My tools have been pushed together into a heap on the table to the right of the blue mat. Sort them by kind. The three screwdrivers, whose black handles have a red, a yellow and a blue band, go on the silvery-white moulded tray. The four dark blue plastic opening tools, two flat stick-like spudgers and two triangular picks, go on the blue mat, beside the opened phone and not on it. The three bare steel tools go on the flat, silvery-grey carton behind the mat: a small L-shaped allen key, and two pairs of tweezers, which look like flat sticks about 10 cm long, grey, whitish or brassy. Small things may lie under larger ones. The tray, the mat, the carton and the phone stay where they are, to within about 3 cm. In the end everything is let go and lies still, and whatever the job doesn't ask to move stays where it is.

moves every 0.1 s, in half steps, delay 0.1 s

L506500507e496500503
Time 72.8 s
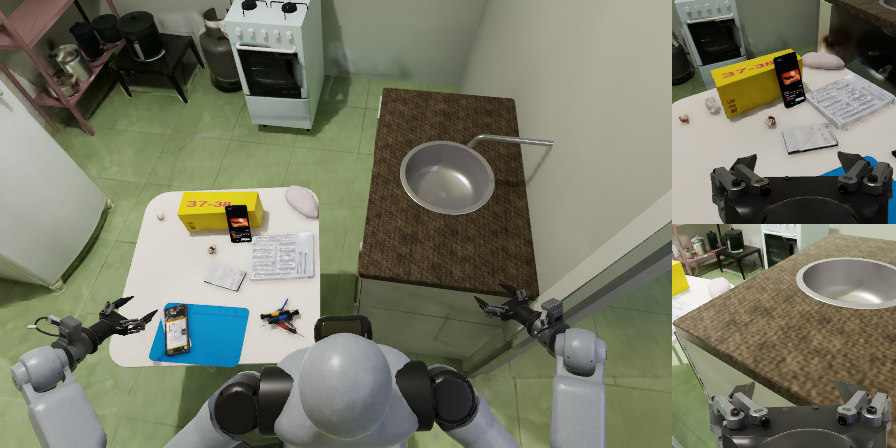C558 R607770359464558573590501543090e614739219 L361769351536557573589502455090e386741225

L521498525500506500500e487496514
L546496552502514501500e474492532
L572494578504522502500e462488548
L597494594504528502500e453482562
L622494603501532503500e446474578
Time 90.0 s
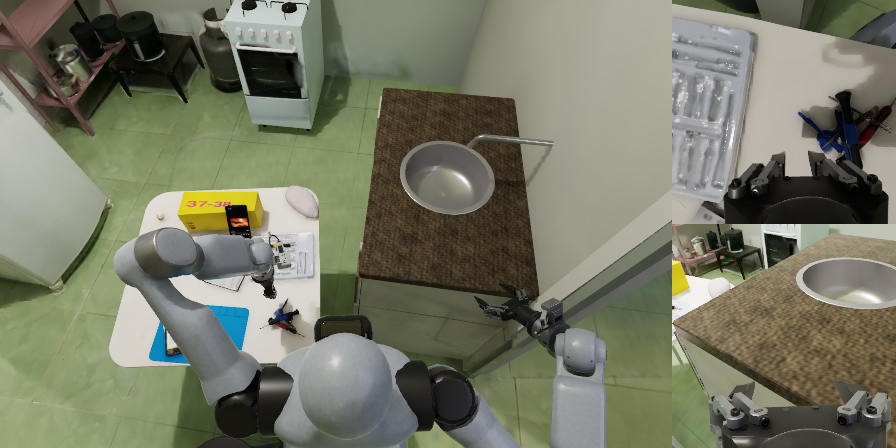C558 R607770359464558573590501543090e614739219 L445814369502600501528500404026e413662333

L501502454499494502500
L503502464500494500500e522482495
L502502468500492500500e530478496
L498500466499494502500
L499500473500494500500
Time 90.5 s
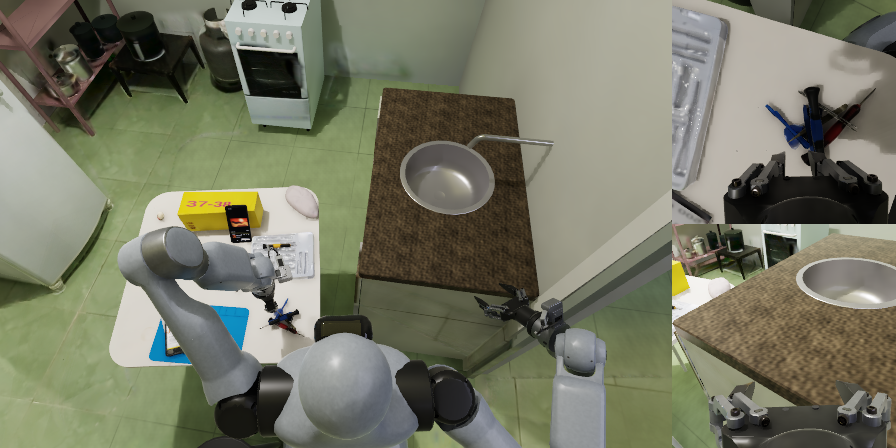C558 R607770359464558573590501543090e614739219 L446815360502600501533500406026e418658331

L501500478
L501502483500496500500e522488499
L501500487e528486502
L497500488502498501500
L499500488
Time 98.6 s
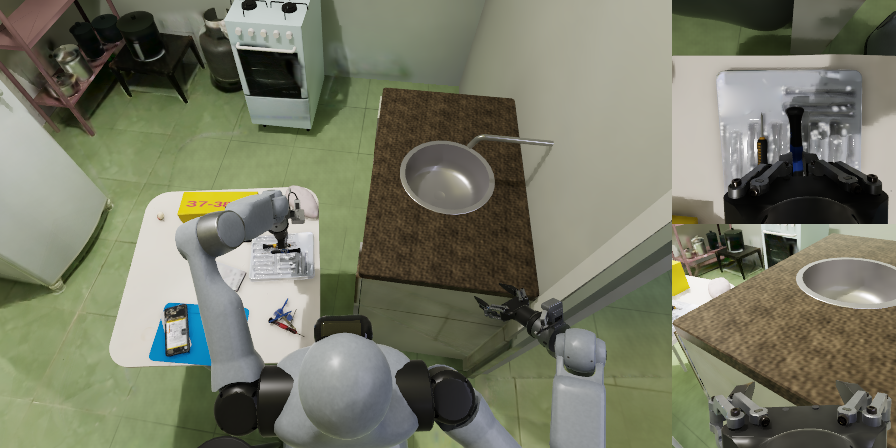C558 R607770359464558573590501543090e614739219 L453817416501600500506500400011e431678353

L504518502
L503518499
L501514503
L501512503
L501514503e481518502
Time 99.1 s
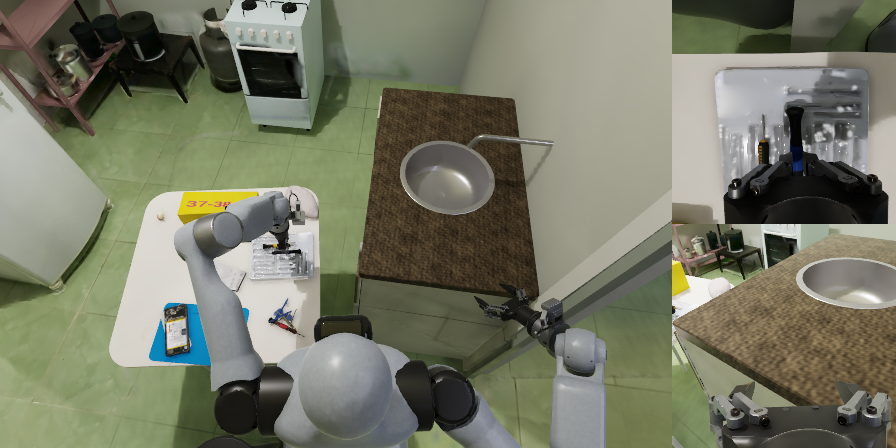C558 R607770359464558573590501543090e614739219 L453820416502600500507500400011e428682354

L502514501e479520501
L504512500
L504506500501502498515
L501502503502502501515
L502502501500500500512
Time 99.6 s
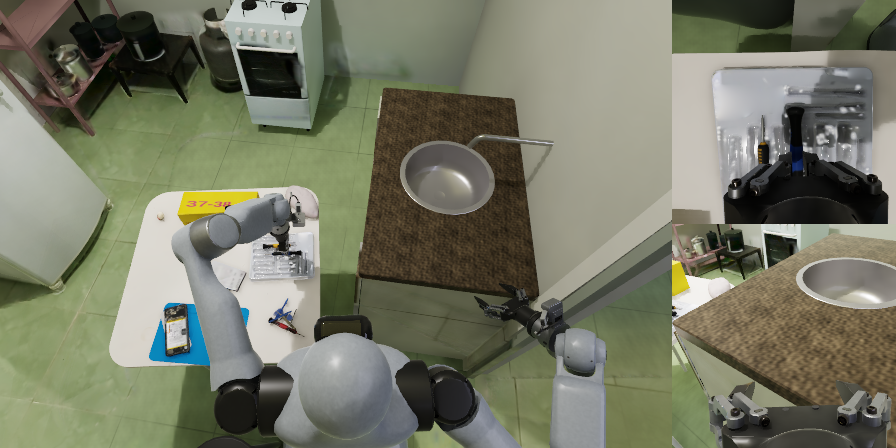C558 R607770359464558573590501543090e614739219 L453822416502600500506500400021e426685354

hold
hold
hold
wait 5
L500476500
L500452500
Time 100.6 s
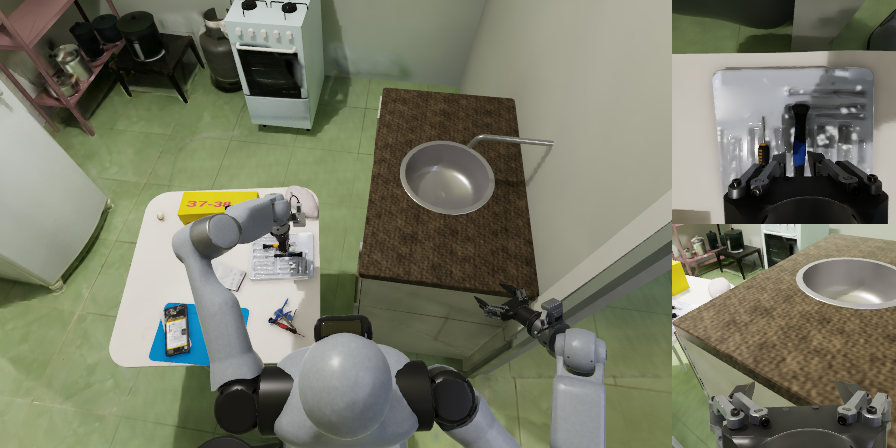C558 R607770359464558573590501543090e614739219 L453822415502600499506499400024e425683353

L493440472502494501494
L487446439502490501494
L487474419500492500495
L489496420500494500500
L489506420498494499500
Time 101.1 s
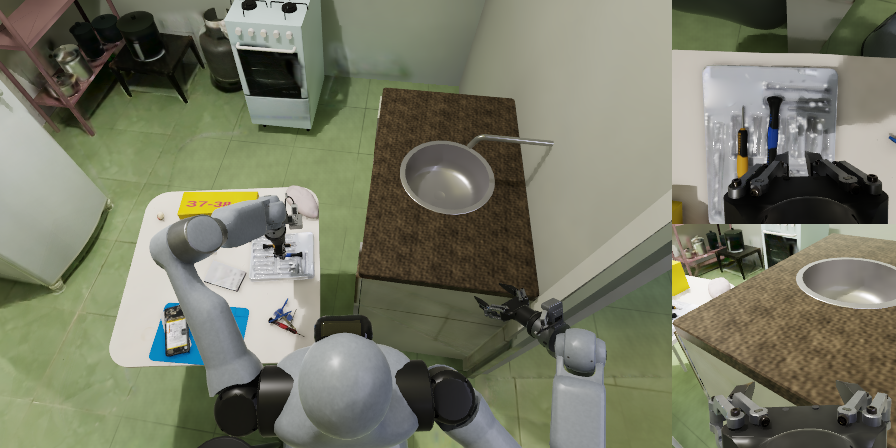C558 R607770359464558573590501543090e614739219 L451812405502600501512501401019e420674346

L488504422498492499500e489466471
L487504423500490500500e500462471
L483504424499492502500
L484504422499492502500
L485504423499490502500e497470472
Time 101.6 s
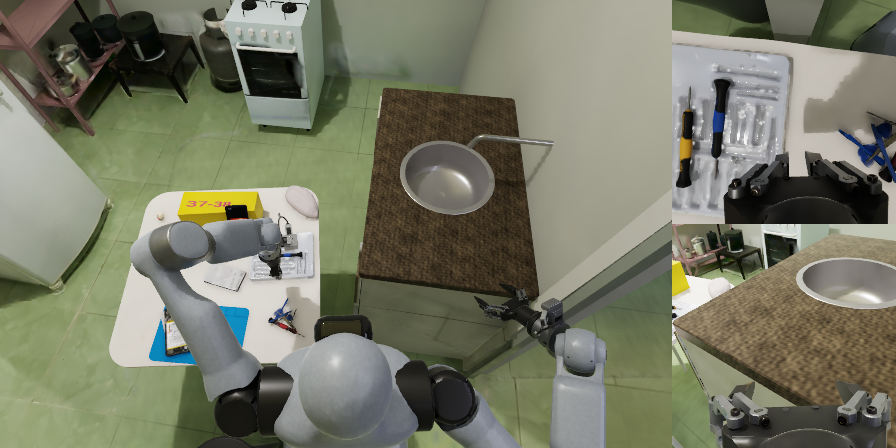C558 R607770359464558573590501543090e614739219 L448813385502600501520501402019e415666338

L490504422498490499500e509466476
L485504424499488502500
L485504424499486502500
L489504429500488500500e507474479
L492502452500492500500e527472490
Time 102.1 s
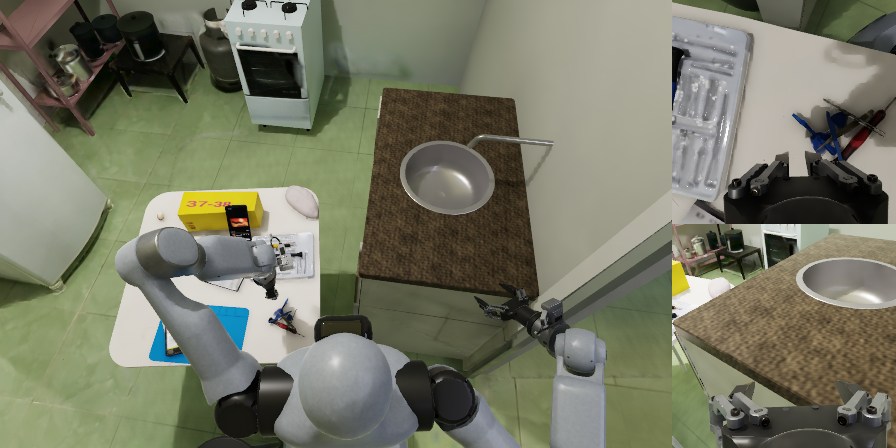C558 R607770359464558573590501543090e614739219 L446814369502600501530500405019e414662333

L487502461499492502500
L490502464499490502500
L493502464500492500500e512486493
L495500473500494500500e522482495
L490500478499494502500
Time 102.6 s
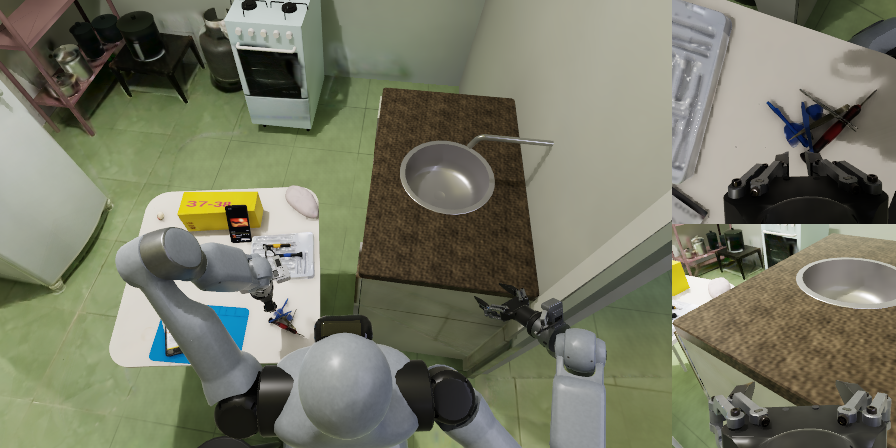C558 R607770359464558573590501543090e614739219 L445815359502600501537500407019e417657330

L494500484
L496500485500496500500
L497500488e514490498
L497500488502496501500e518490500
L494500489
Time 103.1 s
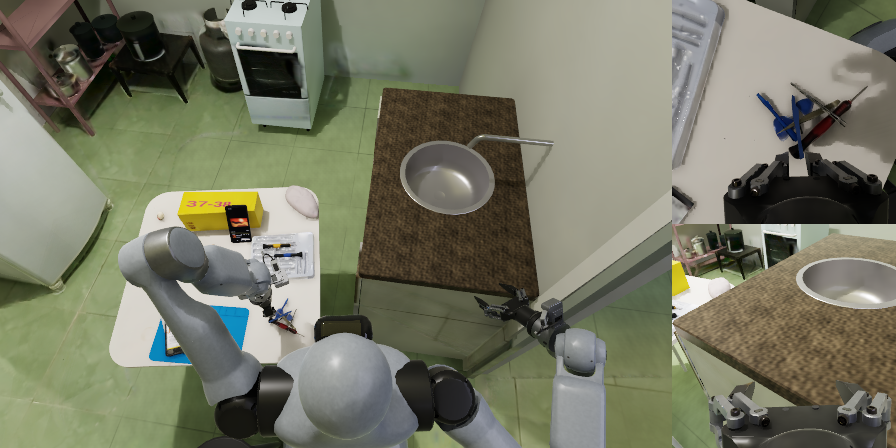C558 R607770359464558573590501543090e614739219 L444815356502600501540500409019e419656330

L495500487500496500500
L496500494
hold
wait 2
L522510515500496500500
L547522526500492500500
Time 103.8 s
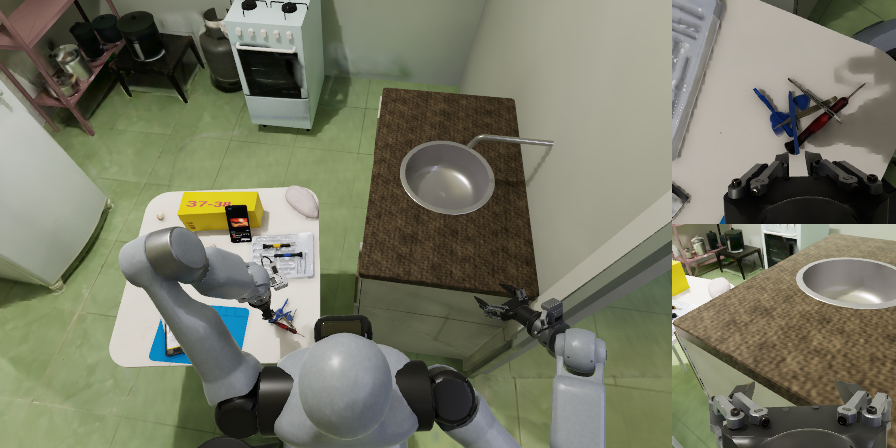C558 R607770359464558573590501543090e614739219 L445816355502600501544500410019e421657332

L545520526
L535532521500496500500
L531548519499492502500
L520550509
L507542503
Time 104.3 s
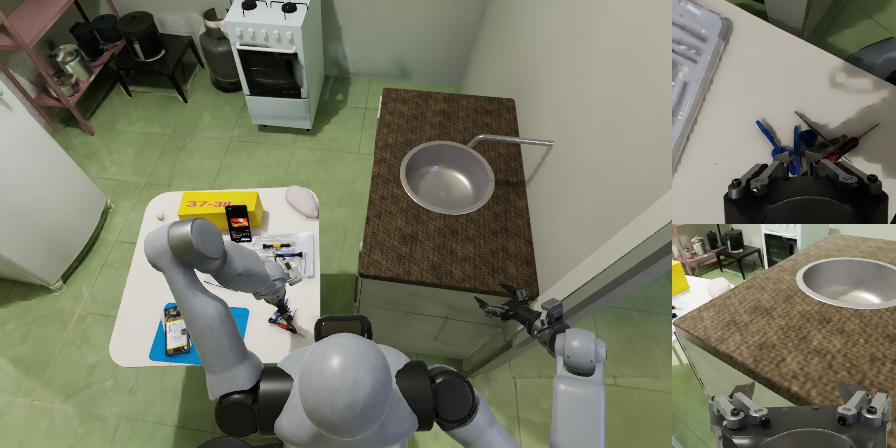C558 R607770359464558573590501543090e614739219 L454825360501600501549500413019e425664341

L499526502
L500516500
L499506502502502501482e488510503
L500504500502502501482e488506501
L501502498500500500490
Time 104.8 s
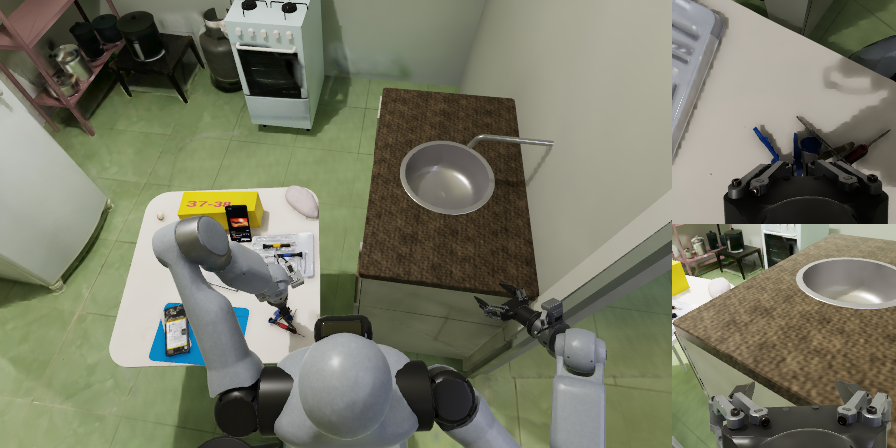C558 R607770359464558573590501543090e614739219 L454829360501600502548501413008e425668344

L501500498498500499493
L501500498498500499493
L500500500500500500493
L500492500
L501484498
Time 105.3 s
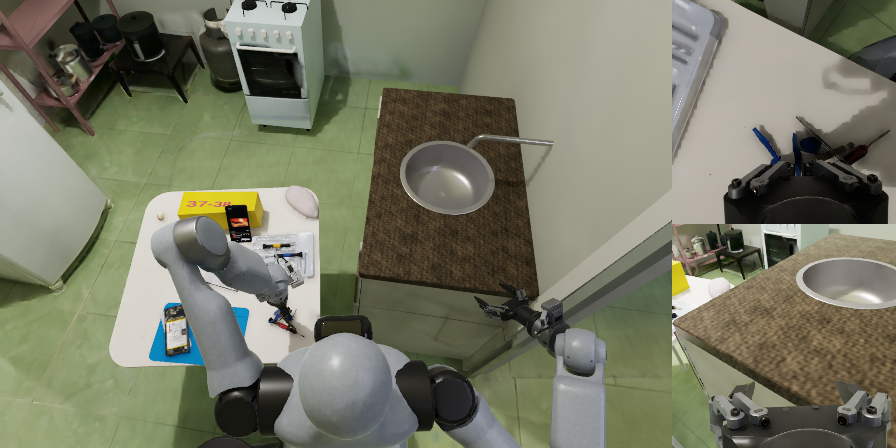C558 R607770359464558573590501543090e614739219 L454828360501600501548500413008e424667343

L503464499
L502448501
L501436503
L501432503
L502458501
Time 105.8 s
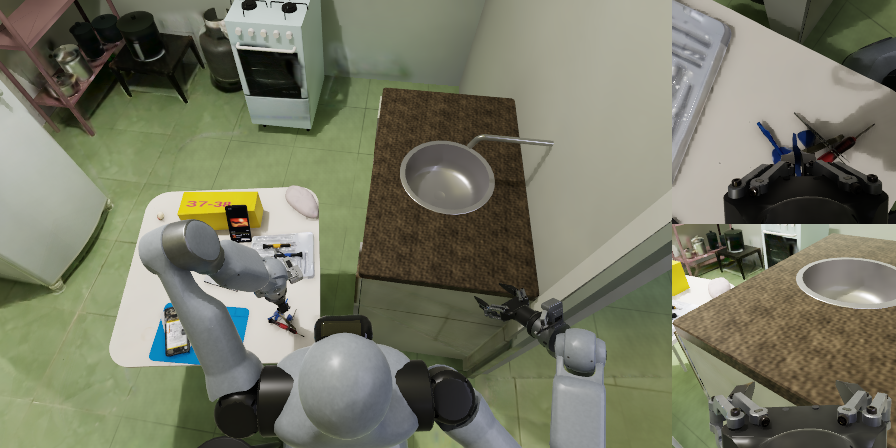C558 R607770359464558573590501543090e614739219 L454816360501600501548500412008e424660337

L501486503e512484488
Le513494500
hold
hold
L470498493500512500493
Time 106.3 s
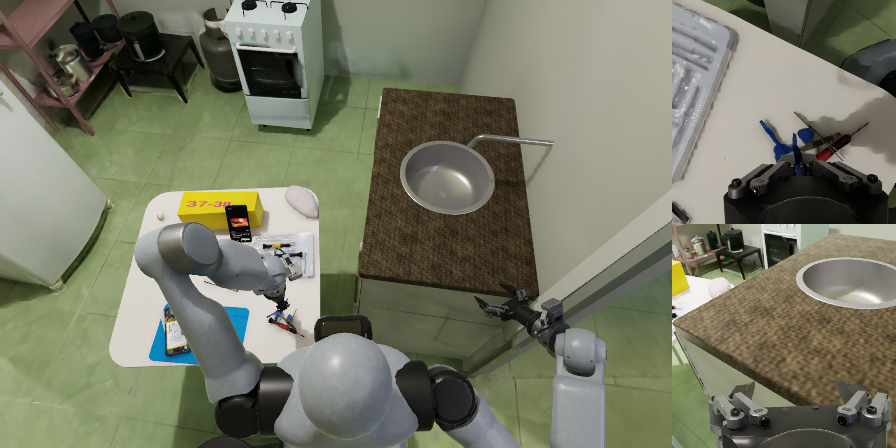C558 R607770359464558573590501543090e614739219 L454814360501600501548500413008e424656333

L442498488500526500493
L449500487500518500493
L449500485500520500493
L439500485498530499493
L453500487498518499493
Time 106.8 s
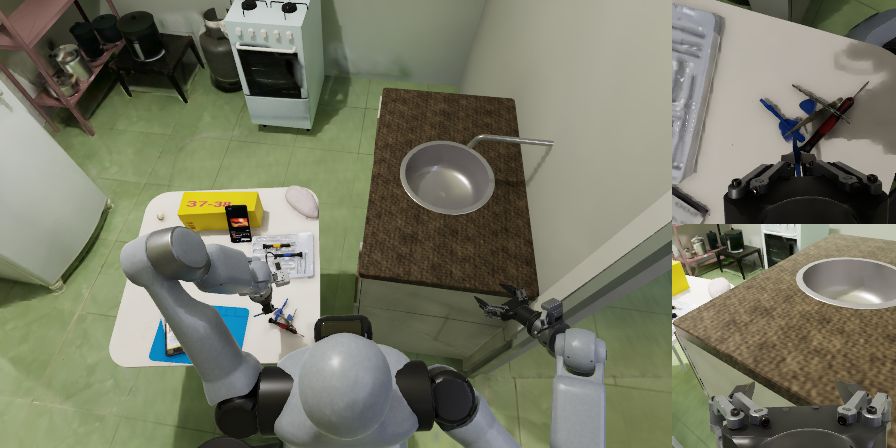C558 R607770359464558573590501543090e614739219 L441814357502600501526500403008e420655329

L454500490500518500493
L444498487500530500493
L433500482499534502493
L436500486499534502493
L441500486500534500493
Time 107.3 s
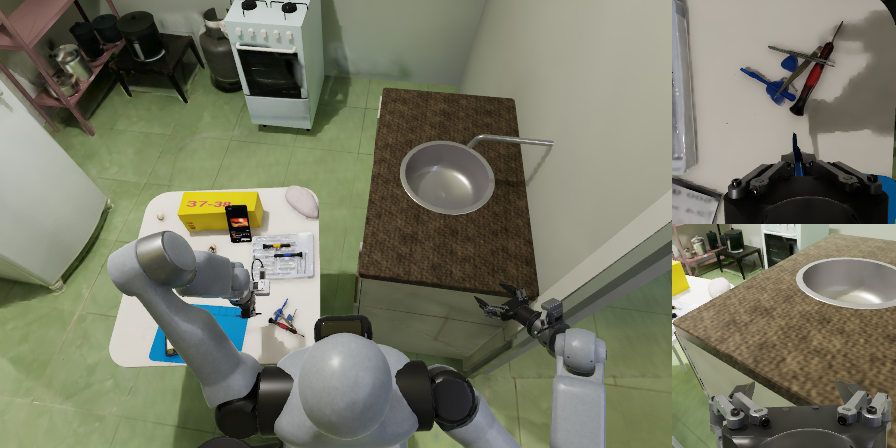C558 R607770359464558573590501543090e614739219 L429814354502600501503501400008e417653325

L443498489500534500493
L447500491500532500493
L448500493500532500493
L451506491500534500493
L455510492502534501493
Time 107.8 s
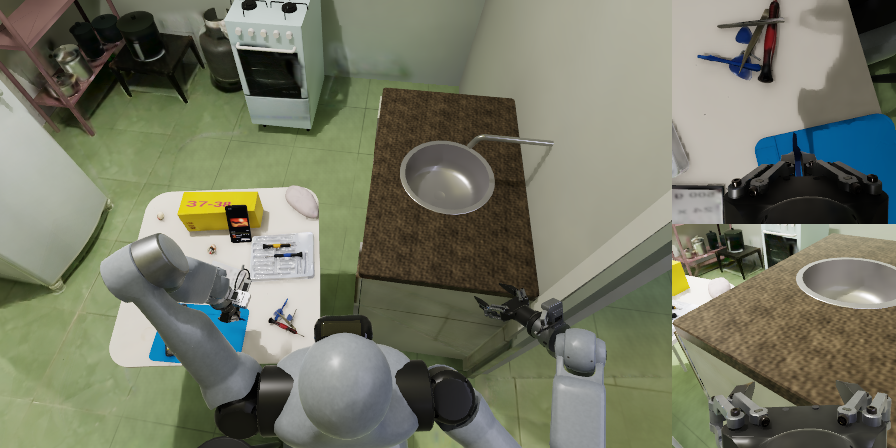C558 R607770359464558573590501543090e614739219 L417815351502600500470500405008e415653323

L464518492500534500493
L470526493499534502493
L482532496499532502493
L494532495498528499493
L499524497498518499493
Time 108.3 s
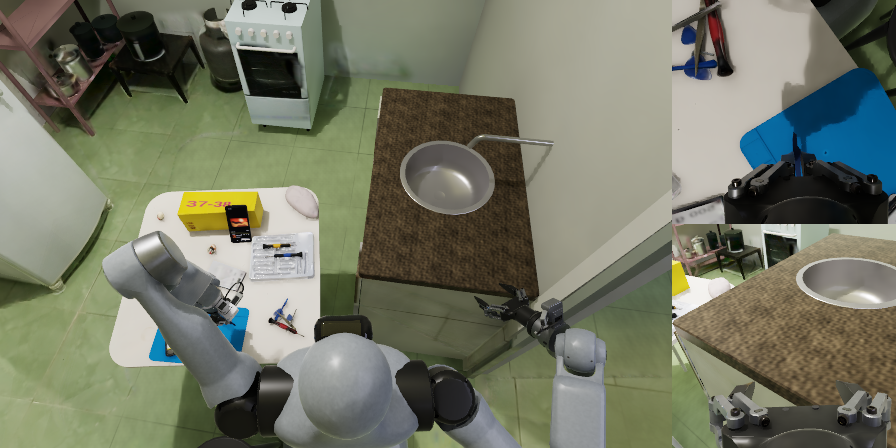C558 R607770359464558573590501543090e614739219 L409820350501600500442500418008e413656326

L498520499500508500493
L499518502
L500518500
L500514500
L500512500
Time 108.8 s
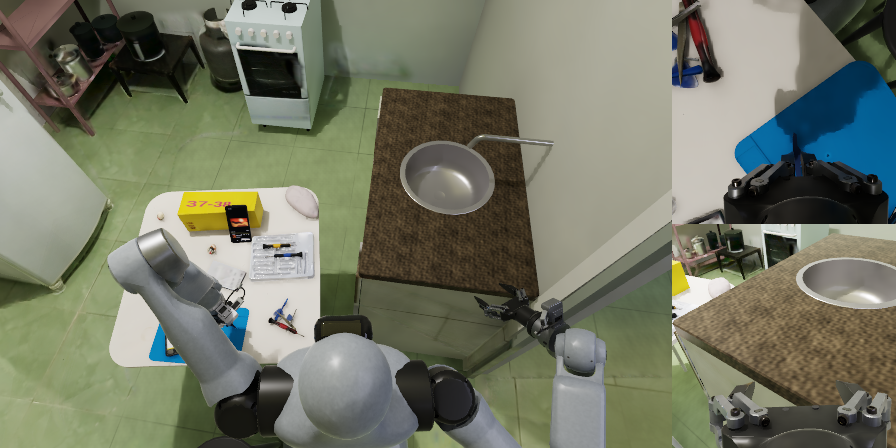C558 R607770359464558573590501543090e614739219 L409825349501600499437500422008e412660330

L500512500
L499514502
L500512500
L499506502500500500514
L501502503500500500511
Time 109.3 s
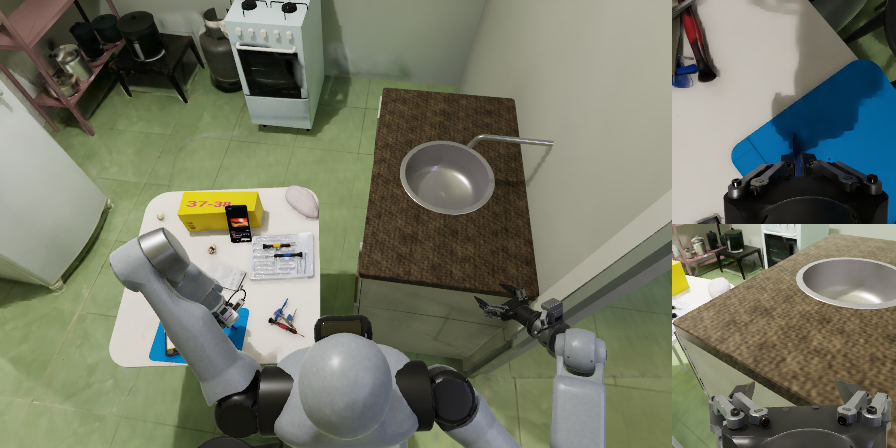C558 R607770359464558573590501543090e614739219 L409828349501600499437500422009e411662332

L499500502500500500509
L500500500
hold
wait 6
L500474500500502500500
L500446500500506500500
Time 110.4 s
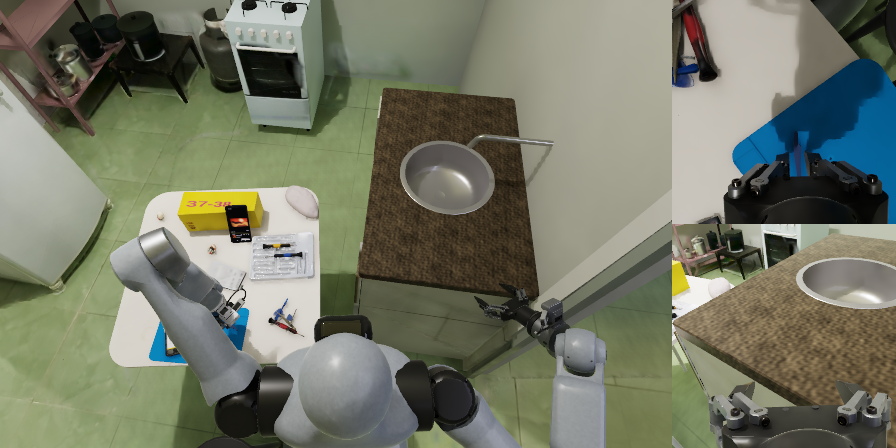C558 R607770359464558573590501543090e614739219 L409826349502600499437500422017e413660331

L533434511502520501500
L566438515502532501500
L585464517501534498500
L579488515501532498500
L570500511500528500500
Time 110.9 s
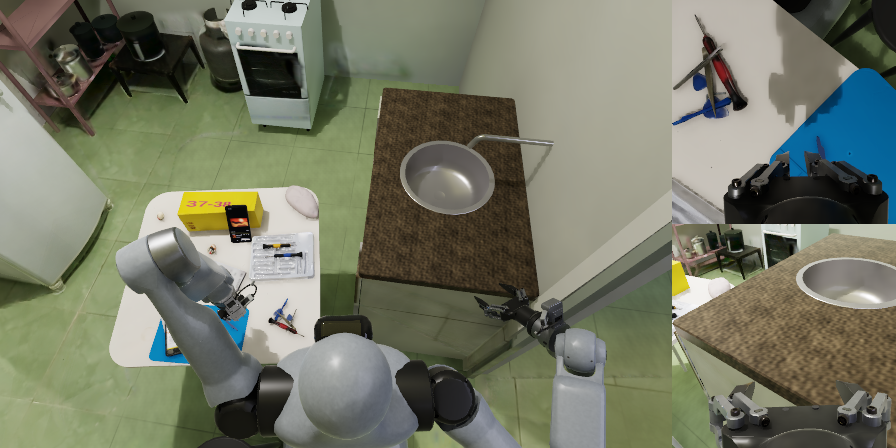C558 R607770359464558573590501543090e614739219 L423815353501600499421501439017e421652327

L570502511500530500500
L573500514498534499500e504506511
L555500510498526499500e488508503
L559500514502526496500
L566500515501536498500
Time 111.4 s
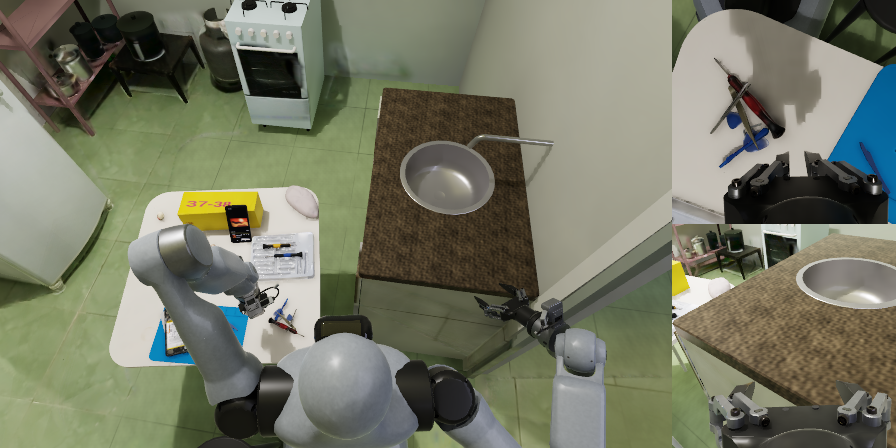C558 R607770359464558573590501543090e614739219 L436815355501600498409500458017e425653330

L573500514501542498500
L568500514501540498500e496514514
L560500513500540500500e482518511
L556500513501536498500
L536500508501524498500
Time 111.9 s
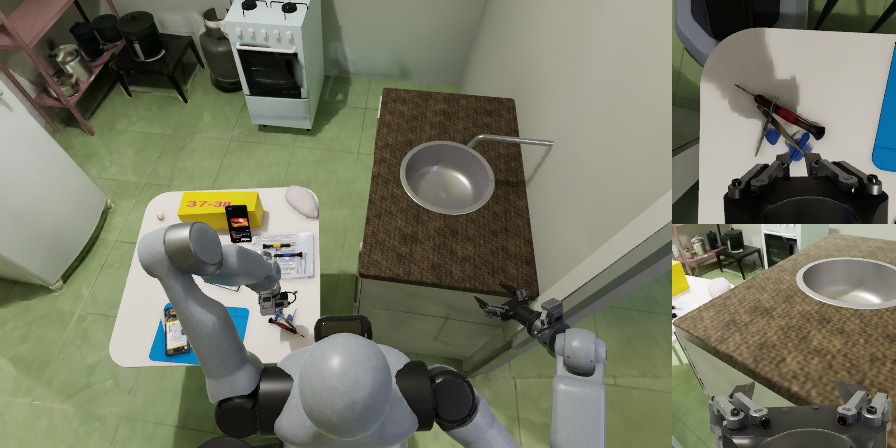C558 R607770359464558573590501543090e614739219 L452815358500600498400500495017e427655334

L528500506501522498500e486512507
L528500506501524498500e477516507
L531500505501520498500
L521500503500514500500
L516500503500514500500e485512504
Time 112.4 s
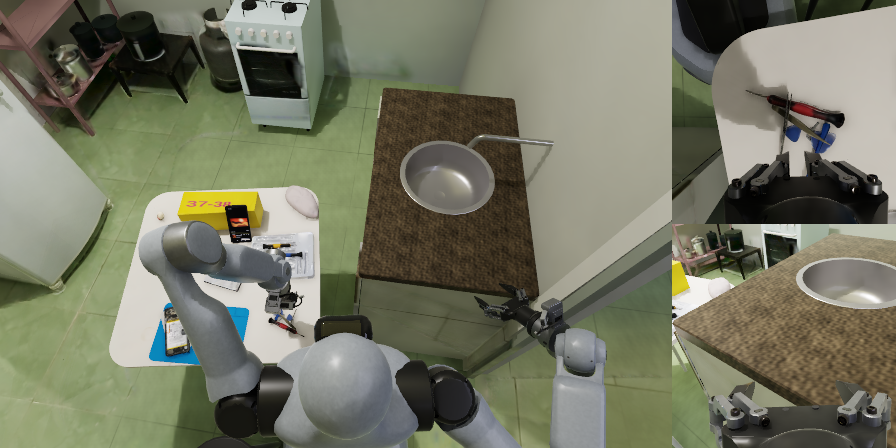C558 R607770359464558573590501543090e614739219 L458815359500600498401500511017e426657335

L514498504500514500500e477514502
L516498503499512497500
L515500505501512498500
L515500505501512498500
L514500502500514500500
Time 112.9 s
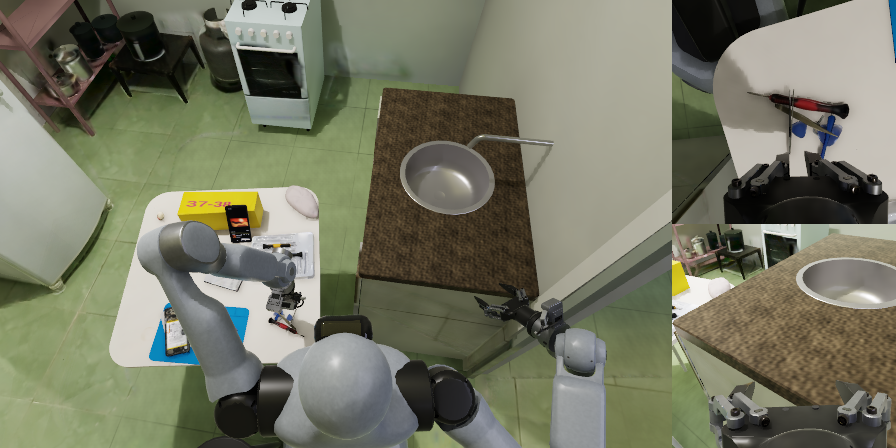C558 R607770359464558573590501543090e614739219 L461815360500600498403500523017e424659336

L510500502500508500500e483512503
L506500501e479512501
L504500500
hold
hold
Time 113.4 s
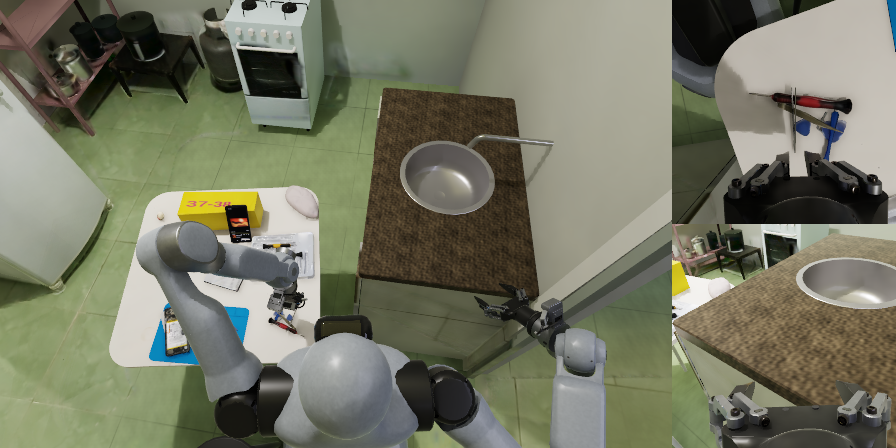C558 R607770359464558573590501543090e614739219 L462815360500600498404500527017e422662338

hold
L496516480501502498500
L490532460
L490548456496502500500
L495552473
L496544489
L496534494
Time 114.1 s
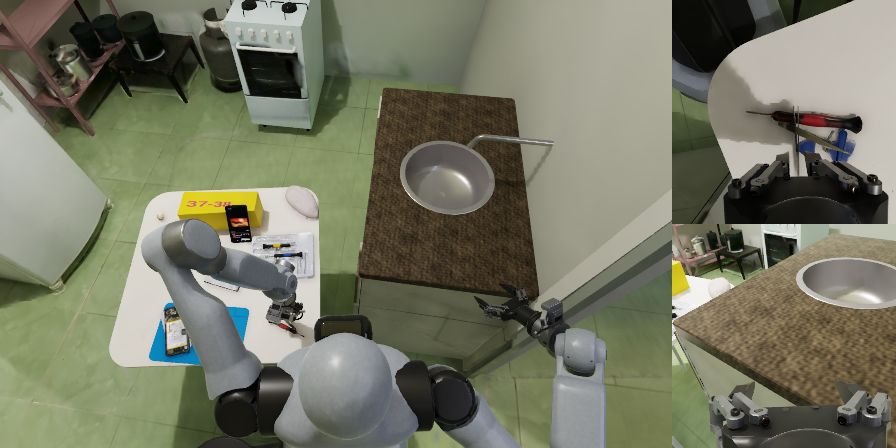C558 R607770359464558573590501543090e614739219 L461825354500600498404501529017e421667342

L498520499
L498514499e488518507
L499506502500500500483e488512503
L500504500500500500483
L501500503500500500490
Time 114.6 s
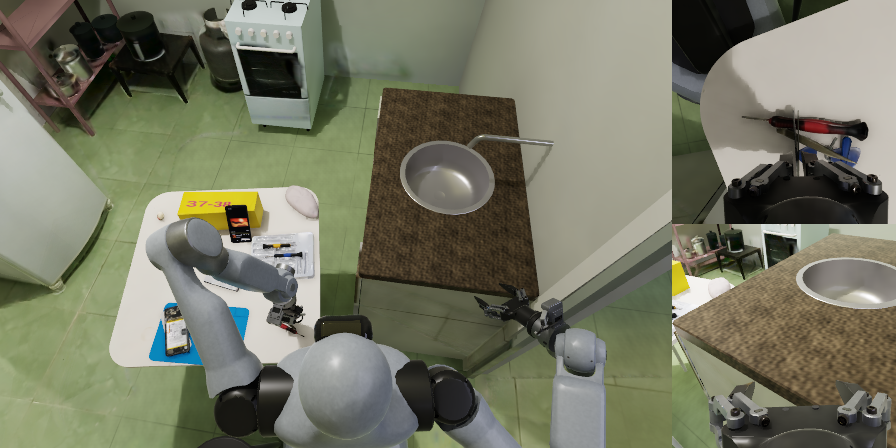C558 R607770359464558573590501543090e614739219 L460828354500600498404501529002e421671344

hold
hold
hold
L501492498
L500482500
L499462502
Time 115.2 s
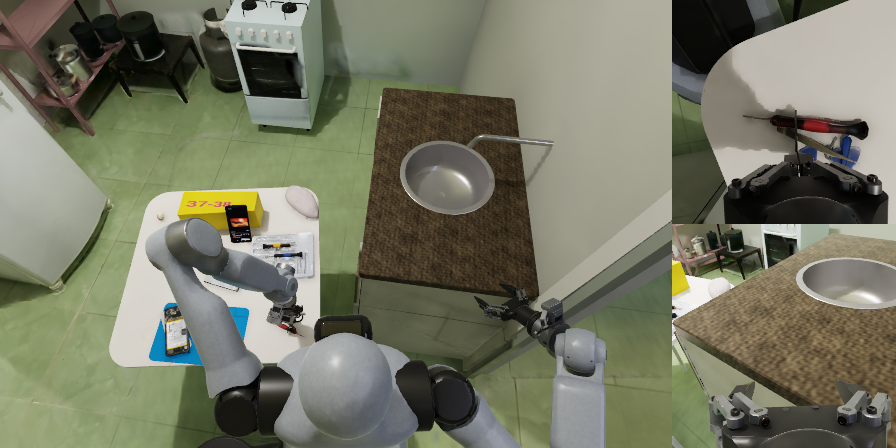C558 R607770359464558573590501543090e614739219 L461827354500600497404501529002e420669342

L499450502
L501438503
L499434502
L500458504
L500484504
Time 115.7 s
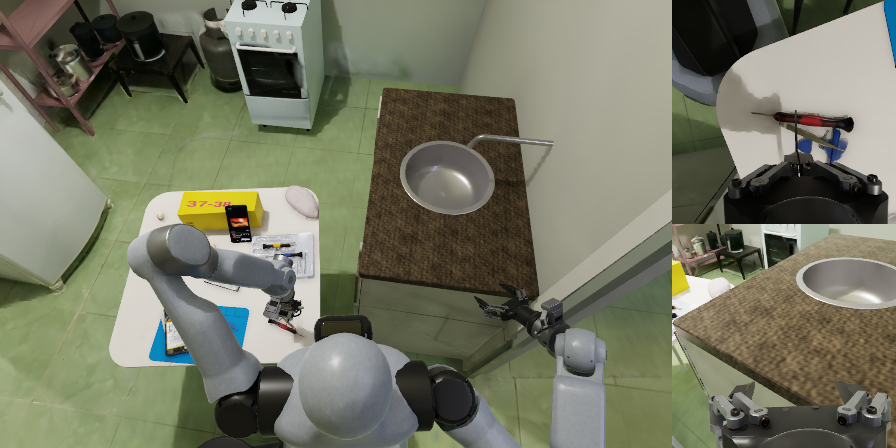C558 R607770359464558573590501543090e614739219 L461814355500600498404501529002e418661335

L499498497
hold
L475500517502492501499
L450500536502482501499
L446500541500480500499
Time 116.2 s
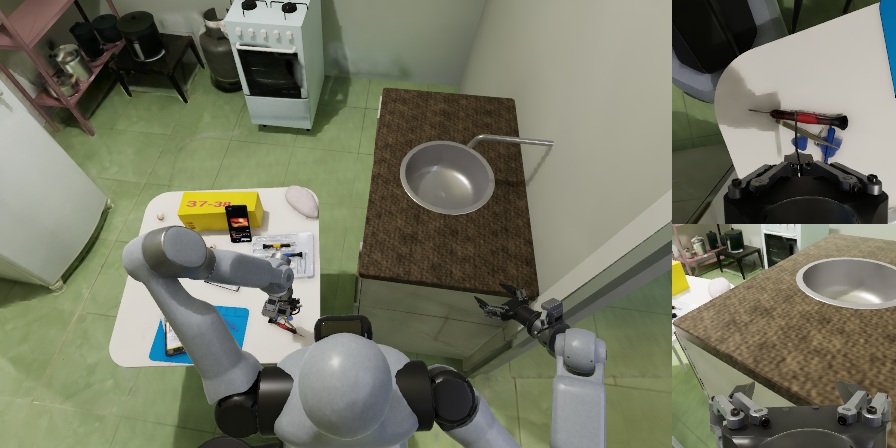C558 R607770359464558573590501543090e614739219 L458814356500600498403501526002e417660333

L446498541501480498499
L442498544501476498499
L436500547502474501499
L459500532502484501499
L459498532500484500499
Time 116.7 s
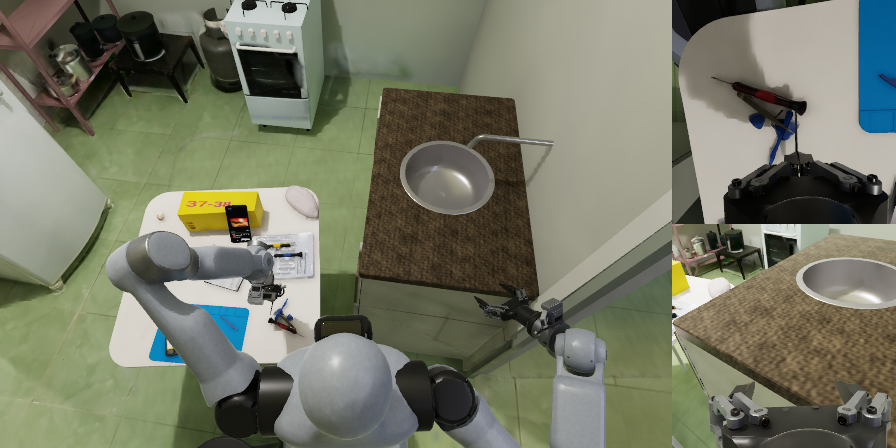C558 R607770359464558573590501543090e614739219 L443814367501600499400501506002e410662330

L450498536500476500499
L439500546502472501499
L439500542500472500499
L436500543500470500499e500506504
L445500538501476503499e506502507
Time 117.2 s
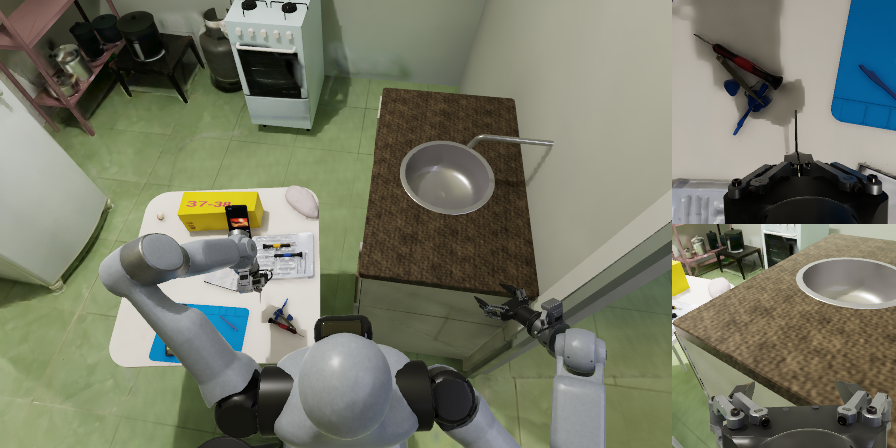C558 R607770359464558573590501543090e614739219 L431813376502600498402502483002e407663329

L446500536501474503499
L442502539499468502499
L453502531499476502499
L454502532500476500499
L449500534500466500499
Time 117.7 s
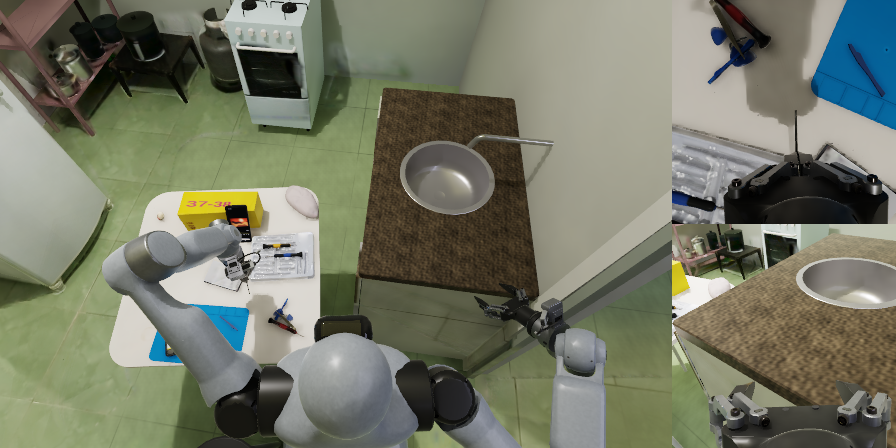C558 R607770359464558573590501543090e614739219 L420814384502600498407501463002e407665331

L437500541501460503499
L441500541501462503499
L444502536502462501499
L446502535500462500499
L451502530499462502499
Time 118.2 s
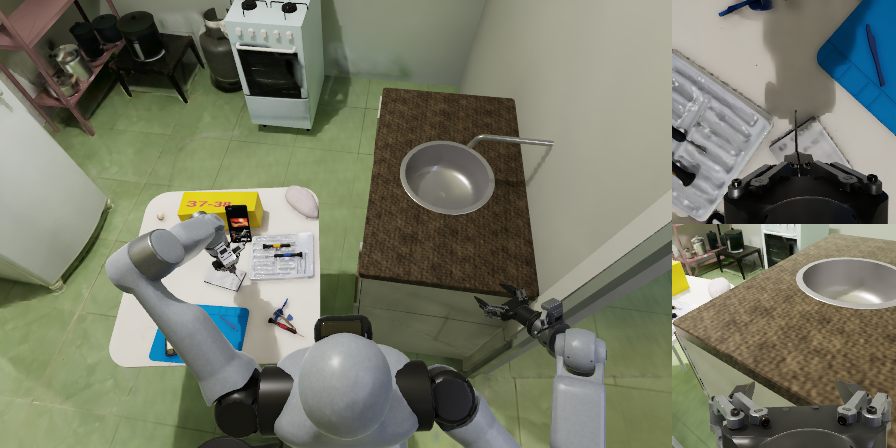C558 R607770359464558573590501543090e614739219 L407814393503600499427501431002e406669334

L454502532501462503499
L459508527501462503499
L460514525500462500499
L468524516500462500499
L476528513499466502499
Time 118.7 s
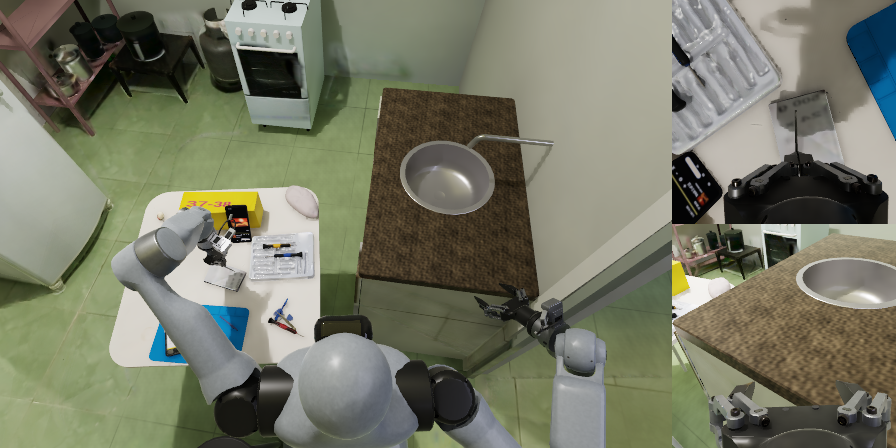C558 R607770359464558573590501543090e614739219 L398816400502600500452501412002e405674337

L491522505500480500499
L494518504500492500499
L499518502
L500520500
L500516500
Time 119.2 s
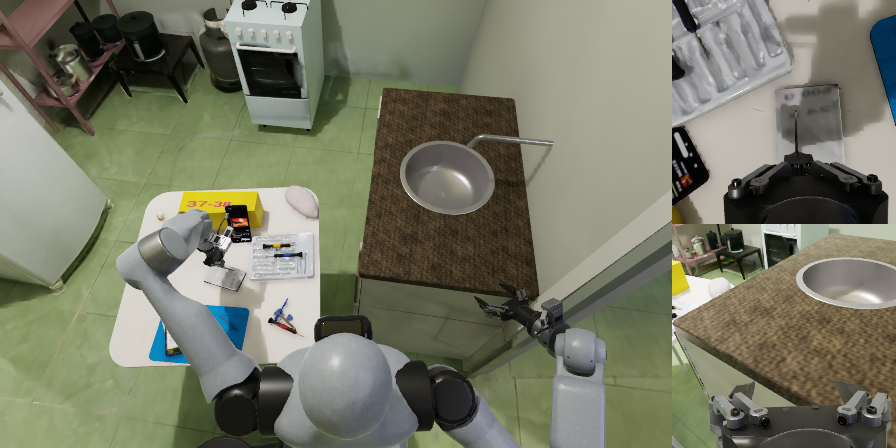C558 R607770359464558573590501543090e614739219 L396821401502600500464501407002e404678339

L499512502
L499512502
L499512502
L499512502
L499508502
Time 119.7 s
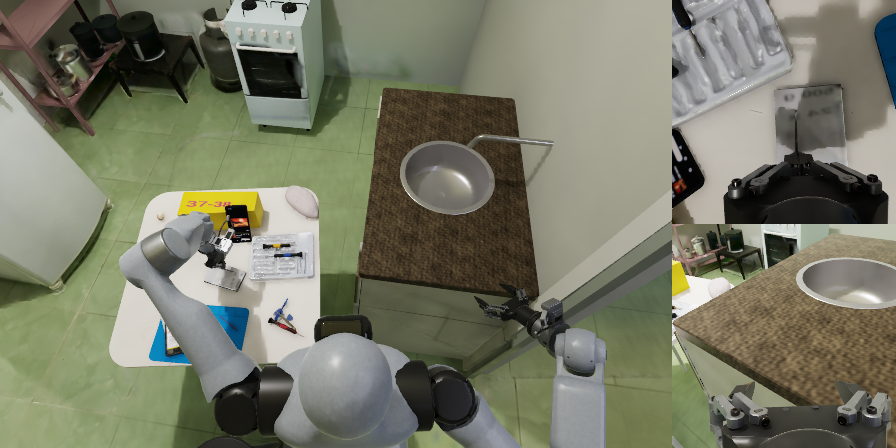C558 R607770359464558573590501543090e614739219 L396824401502600500464501407002e404680340

L499504502500502500514
L499500502500502500512
L501500503502500501509
hold
hold
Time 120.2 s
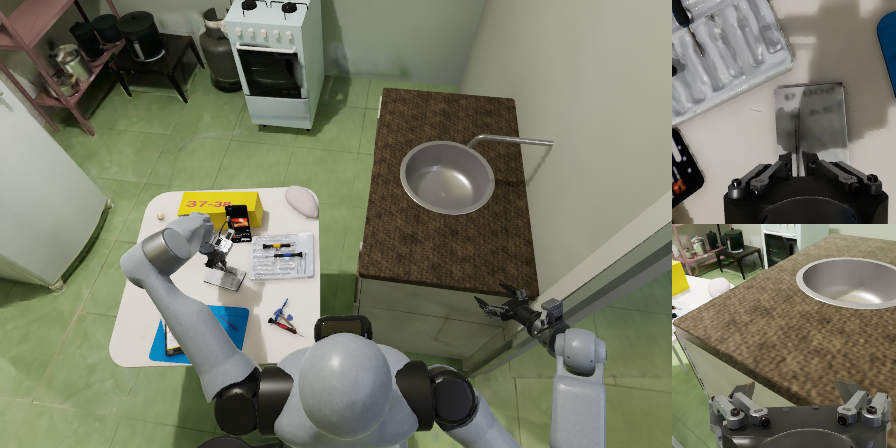C558 R607770359464558573590501543090e614739219 L396825401502600500464501407012e404680340

hold
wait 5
L501472498
L501446498
L521446483500500500514
L540462461498500499514
